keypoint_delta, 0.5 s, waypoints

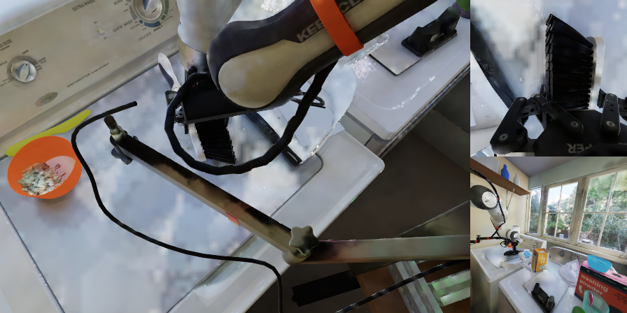R -57 506 329, -11 99 -7, -95 -13 -28, 72. Camera 533, 0 89 46, 100 0 0

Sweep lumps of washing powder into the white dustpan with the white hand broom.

R554492508469494493552507497
